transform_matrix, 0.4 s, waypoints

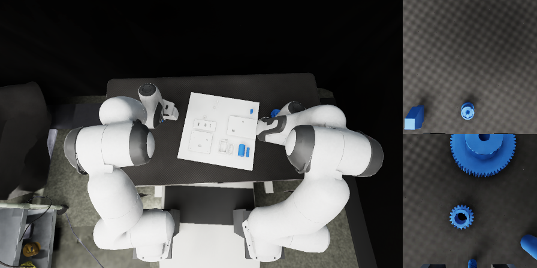R 454 -345 48, 4 0 -100, -17 -99 -1, 31. L 518 246 64, -1 -1 -100, -18 -98 1, 32. Camera 48 29 1173, 32 0 -95, 0 -100 0
right matrix: 0.984 -0.172 0.043 0.454 -0.172 -0.985 0.004 -0.345 0.042 -0.011 -0.999 0.048; gripper: 0.031
left matrix: 0.984 -0.176 -0.007 0.518 -0.176 -0.984 -0.006 0.246 -0.006 0.008 -1.000 0.064; gripper: 0.032

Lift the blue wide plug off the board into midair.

right matrix: 0.959 -0.177 0.220 0.465 -0.175 -0.984 -0.030 -0.308 0.222 -0.010 -0.975 0.080; gripper: 0.032
left matrix: 0.985 -0.175 -0.003 0.518 -0.175 -0.985 0.002 0.247 -0.003 -0.002 -1.000 0.065
